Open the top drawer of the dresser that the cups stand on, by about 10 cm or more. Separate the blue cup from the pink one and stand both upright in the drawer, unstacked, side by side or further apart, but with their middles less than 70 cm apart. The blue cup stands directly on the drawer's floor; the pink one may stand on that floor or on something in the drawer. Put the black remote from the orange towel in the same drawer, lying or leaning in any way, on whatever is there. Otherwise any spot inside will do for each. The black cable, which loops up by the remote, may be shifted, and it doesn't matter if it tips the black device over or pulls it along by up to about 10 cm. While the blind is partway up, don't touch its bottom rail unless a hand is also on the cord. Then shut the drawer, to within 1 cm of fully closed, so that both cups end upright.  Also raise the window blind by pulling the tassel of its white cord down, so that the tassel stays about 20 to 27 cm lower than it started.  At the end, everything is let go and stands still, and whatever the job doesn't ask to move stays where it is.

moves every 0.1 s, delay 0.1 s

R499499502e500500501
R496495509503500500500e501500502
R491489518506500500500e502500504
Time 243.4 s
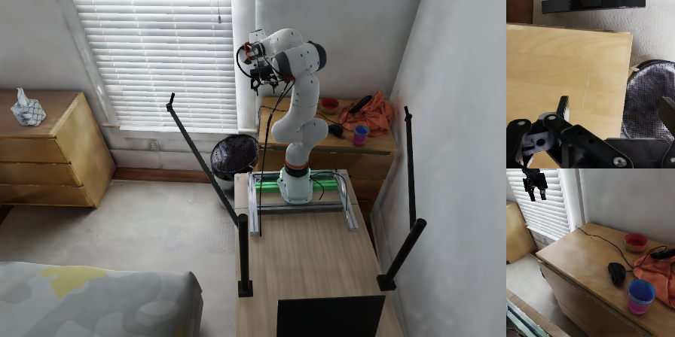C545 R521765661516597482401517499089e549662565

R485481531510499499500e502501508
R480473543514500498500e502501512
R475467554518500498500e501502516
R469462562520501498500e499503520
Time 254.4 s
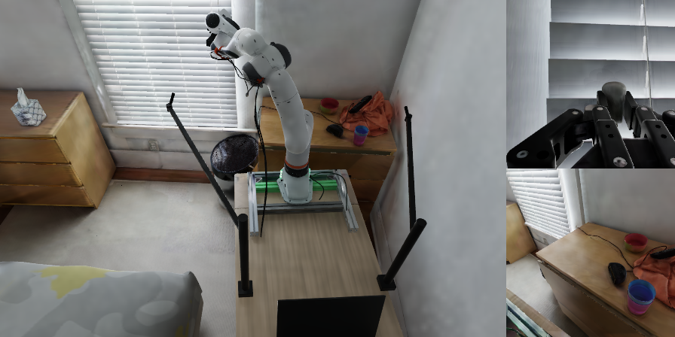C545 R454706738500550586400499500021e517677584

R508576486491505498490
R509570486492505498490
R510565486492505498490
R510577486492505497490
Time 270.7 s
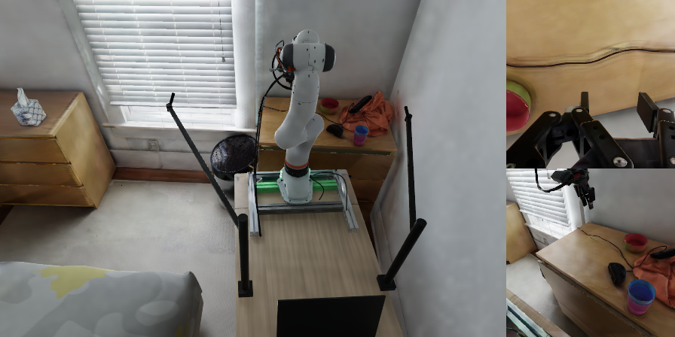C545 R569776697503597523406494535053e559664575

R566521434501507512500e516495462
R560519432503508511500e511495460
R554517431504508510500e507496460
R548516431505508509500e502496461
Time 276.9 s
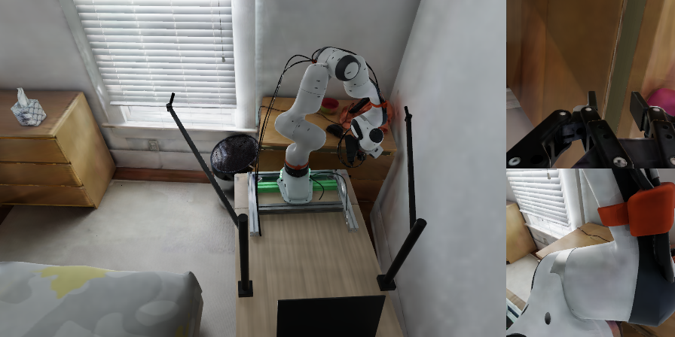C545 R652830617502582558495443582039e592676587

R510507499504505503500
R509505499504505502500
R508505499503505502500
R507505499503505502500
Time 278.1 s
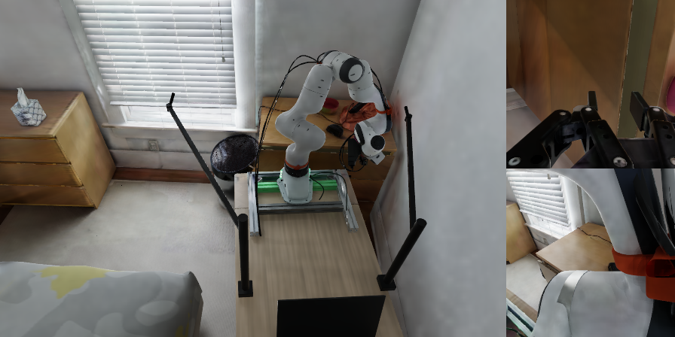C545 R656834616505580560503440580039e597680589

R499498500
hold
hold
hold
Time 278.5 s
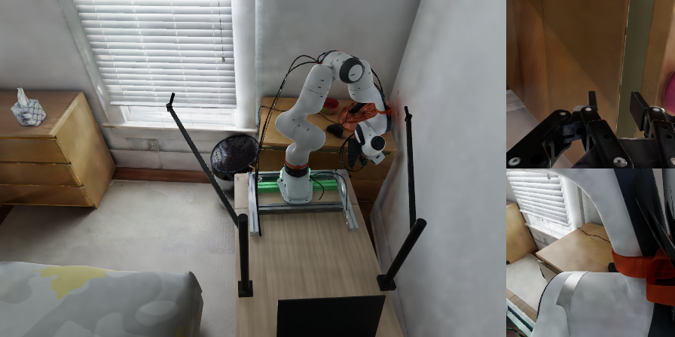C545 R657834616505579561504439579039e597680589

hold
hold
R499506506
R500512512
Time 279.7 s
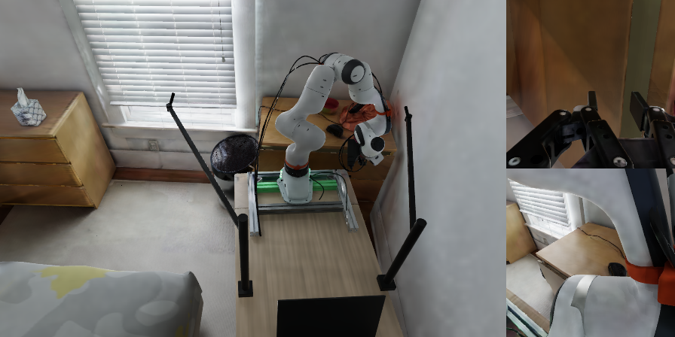C545 R656839620502579561505439579039e600684593

R501514511
R501514511
R501512510
R501510508
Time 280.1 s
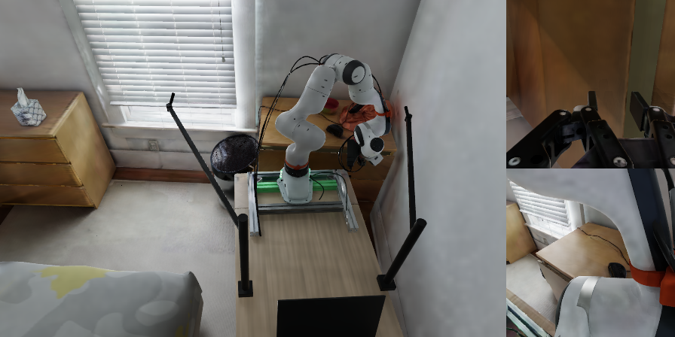C545 R657842622502579561506439579039e601686595

R501508507
R501506506
R501505505
R500505505
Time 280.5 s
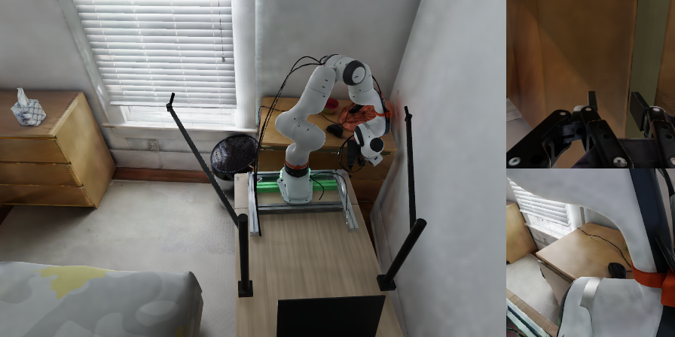C545 R657843622502579561506439579039e602687596

R500505505
R500505504
R500504502
R500503500
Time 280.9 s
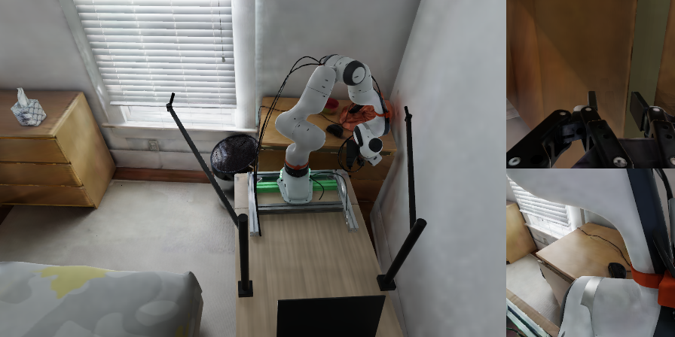C545 R657843624503579561505439579039e602688596

hold
R501500498
R501499498
R501499499
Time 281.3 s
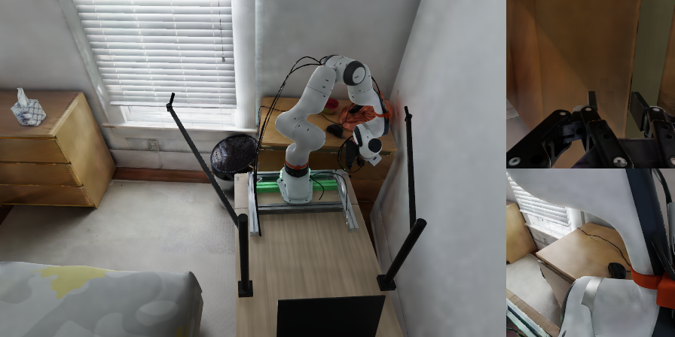C545 R657844624504579561504439579039e602688597

hold
hold
hold
R500500501
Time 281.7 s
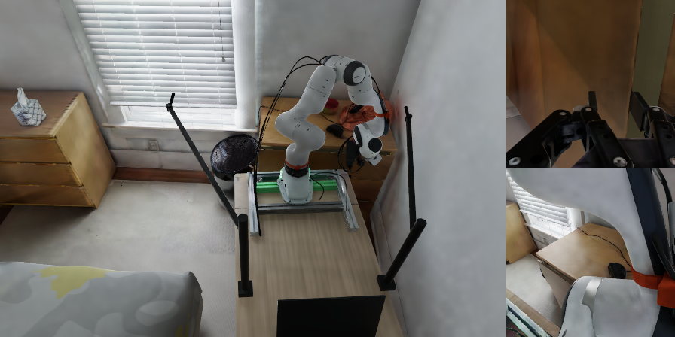C545 R657844624504579561504439579039e602689597

R500502503
R500505504
R500508505
R500511504
R501513503
R501514502
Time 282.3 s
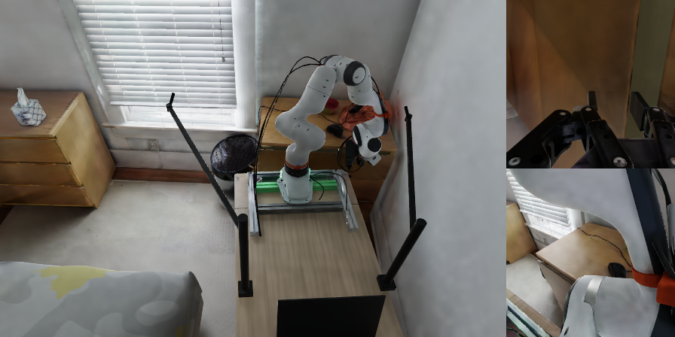C545 R657845625504579561505439579039e602689598

R502515502
R502513502
R501511501
R501510495497500500500
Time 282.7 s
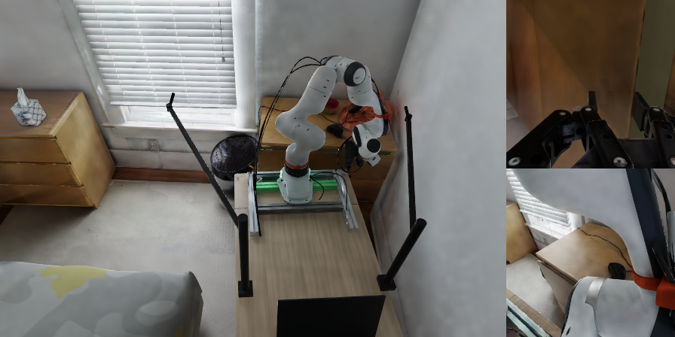C545 R657846625505579561505439579039e603690598

R500509489493500500500
R500508483490500501500
R500508477487500501500
R498508469486500502500
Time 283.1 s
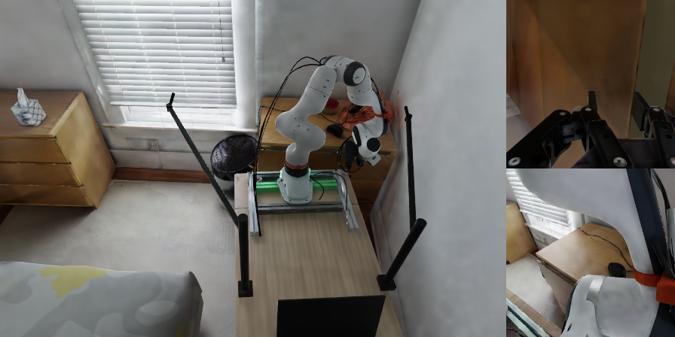C545 R657847625505581558504442581039e602690599

R497509461486500503500
R496508453486500503500
R495508447486501503500
R494508442486501503500
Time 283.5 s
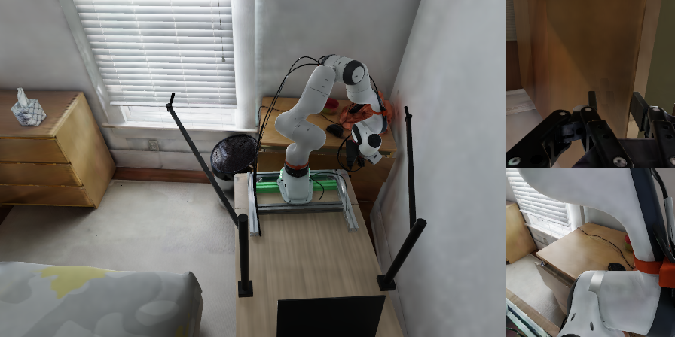C545 R657847619505586551503449586039e601689598

R494508440485501503500
R493508440485501503500
R492507442486501503500
R491506445486501503500
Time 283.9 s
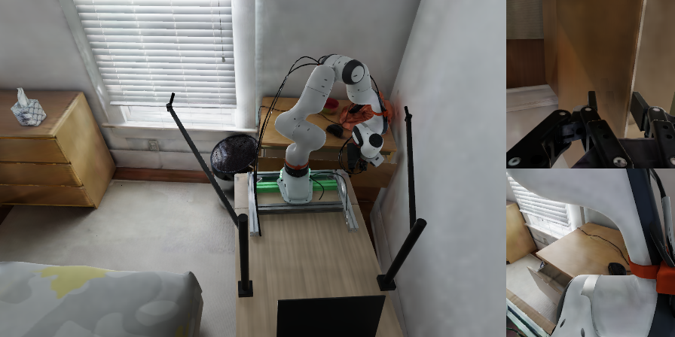C545 R658847608505590543503457590039e601688597

R491505450488501503500
R491505459490501504500
R491505467491501504500
R492505473492500504500
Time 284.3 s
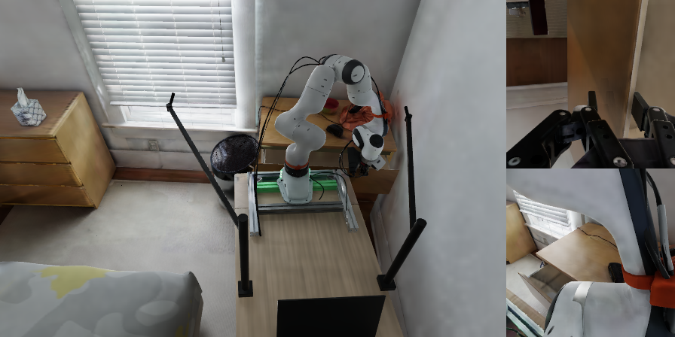C545 R657848595505594532505467594039e601688597

R492506476493500503500
R493507481494500503500
R493508485496500503500
R493509488496500503500
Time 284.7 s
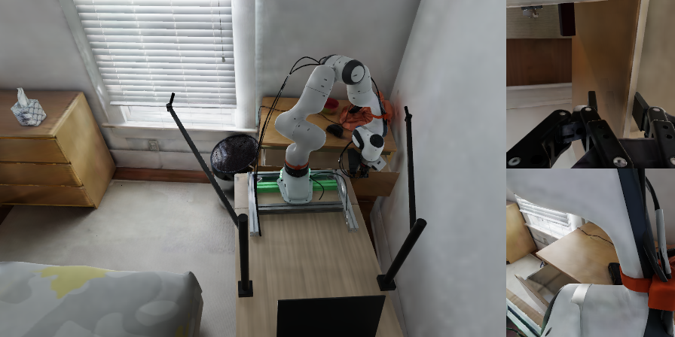C545 R657849592505596529505471596039e601688597

R494508489497500503500
R494500490497500503500
R495492490497500503500
R495483495493501503500
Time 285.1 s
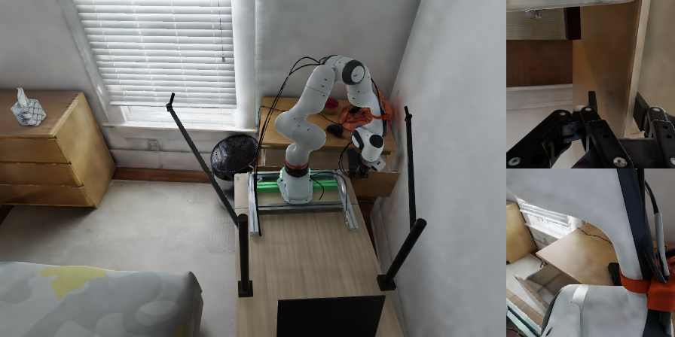C545 R656849592504596528504472596039e601688598

R496476501489501503500
R495466510484501502500
R493458520482500502500
R488447524486495501500
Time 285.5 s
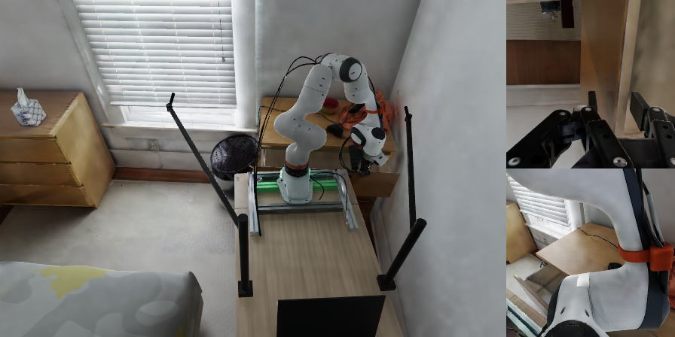C545 R658845592502599516504484599039e597686599

R483439524491491500500
R480432521495487501500e446451455
R481435512495488502500e451453455
R474424522497487502500e445445436
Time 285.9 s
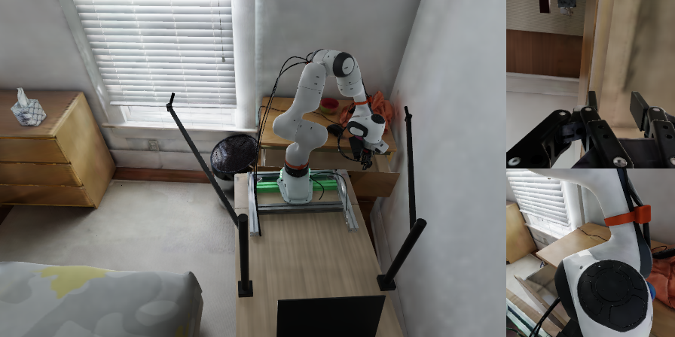C545 R661833597505600503494498600039e585680598

R463427528500486504500
R460434524502486506500
R463449516502489507500
R466461510503492507500
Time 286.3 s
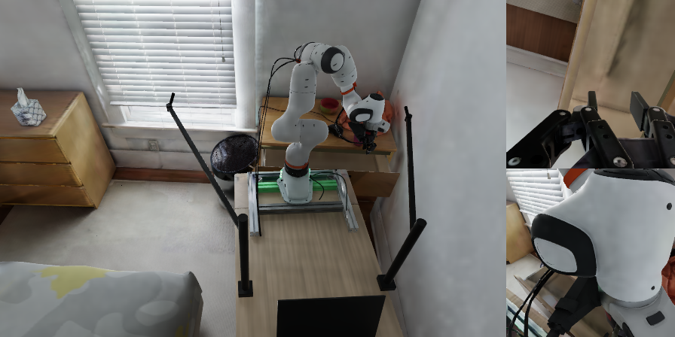C545 R658812606508600498478503597039e574668583

R471478504504496508500
R476492500504499507500
R481501497503500506500
R485506494500501505500
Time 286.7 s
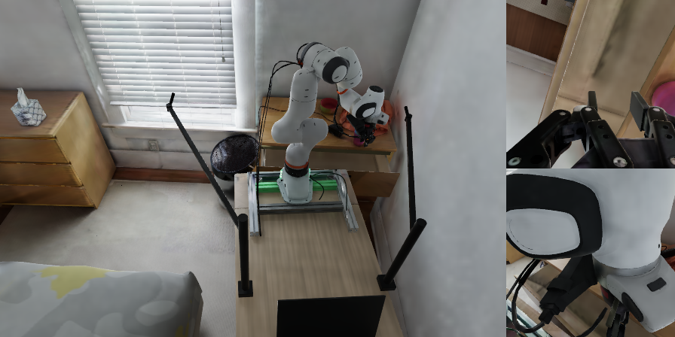C545 R654806609505600504474498597039e573664566

R500500500500500500500
R500500500
hold
R499501495
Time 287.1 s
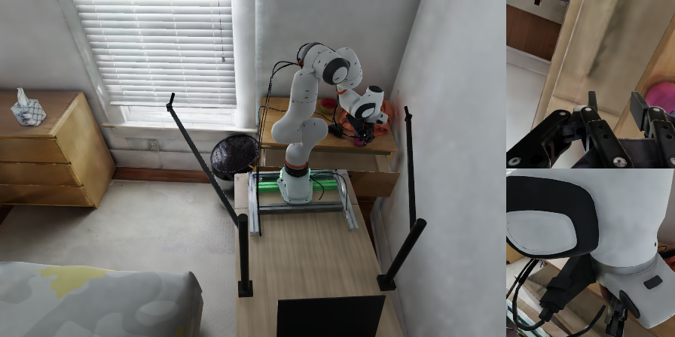C545 R654806610506600505473497596039e574664565

R498502494
R498502494
R497502494
R497502495
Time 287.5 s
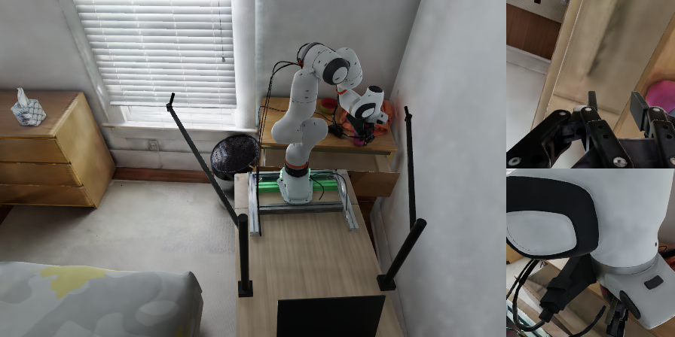C545 R654806610506600505473497596039e574664565

R496502496
R496501498
R497500499
hold
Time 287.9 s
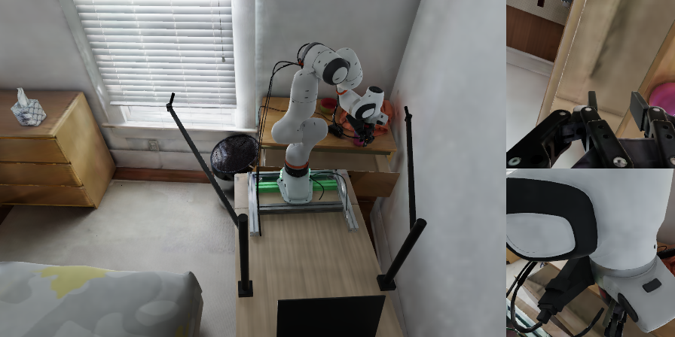C545 R653806609505600504474498597039e574664564

hold
hold
hold
hold
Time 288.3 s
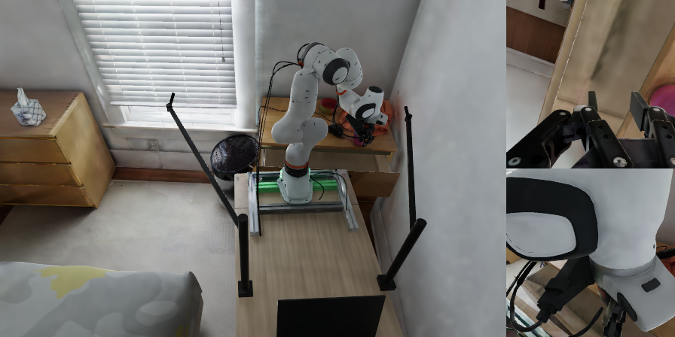C545 R653806609505600503474498597039e574664564

hold
hold
hold
hold
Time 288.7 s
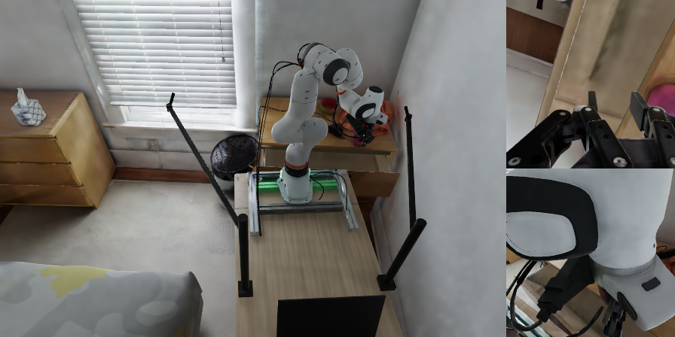C545 R653806609505600504474497597039e574664564

hold
R502499500500499500500e499500503
R504497502499495500500e499500505
R507493506498490499500e498500507
R510489511497484499500e497500510
R512485515495478499500e496501514
R514483517493473499500e496501517
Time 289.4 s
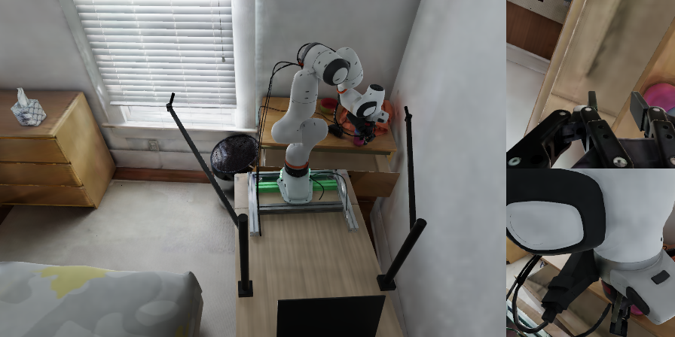C545 R654804611504600503466498594039e574664564

R515483519492468498500e496502521
R515484521491465499500e497503525
R513486523489462499500e499504529
R511488524489461501500e501505530
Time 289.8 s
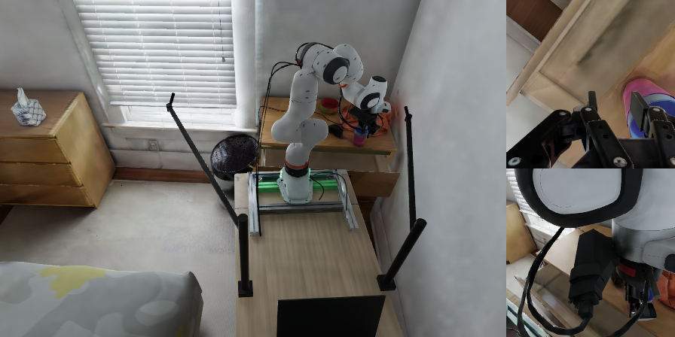C545 R658796619505600500437503577039e573664566

R509491526489460502500e505506530
R506495526489460504500e508507529
R503498527490461505500e512508527
R501501527491463506500e514508525
